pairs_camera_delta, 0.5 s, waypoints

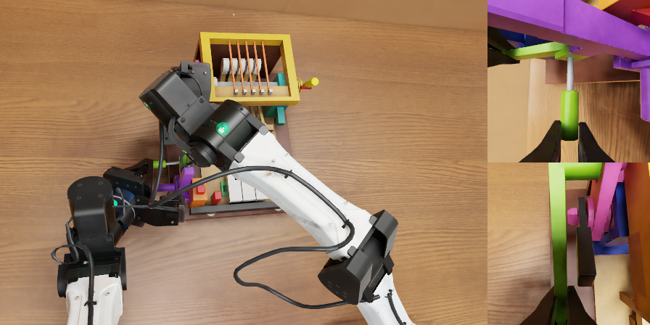R -108 -83 779, -27 -26 93, 96 -1 28, 7. L -172 11 767, 25 -59 77, -12 77 63, 12. Camera 860, 23 -28 -93

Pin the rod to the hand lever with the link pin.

R: position x=+2 y=+0 z=+0 rotation rx=+0.4 ry=+0.6 rz=-0.7 grip=-7 | L: position x=+4 y=+0 z=+1 rotation rx=+0.2 ry=-0.2 rz=-0.5 grip=-12
